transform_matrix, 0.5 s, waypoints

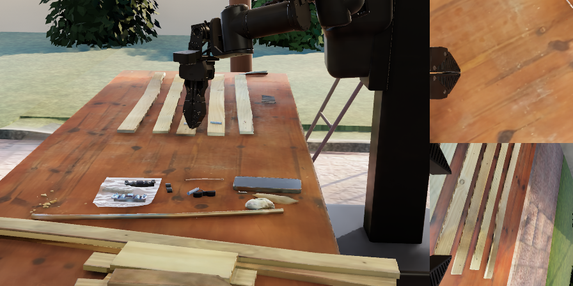R 268 -453 255, 75 29 -60, 37 -93 1, 108. L 423 442 70, 5 10 -99, 89 -45 0, 1. Camera 254 2121 516, 6 -96 -29, -100 -7 1
right matrix: 0.549 0.367 0.751 0.268 0.229 -0.930 0.287 -0.453 0.803 0.015 -0.595 0.255; gripper: 0.108
left matrix: 0.452 0.891 0.048 0.423 0.886 -0.454 0.095 0.442 0.107 -0.001 -0.994 0.070; gripper: 0.001

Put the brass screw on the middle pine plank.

left matrix: 0.467 0.883 0.048 0.458 0.878 -0.470 0.093 0.310 0.104 -0.001 -0.995 0.044; gripper: 0.000
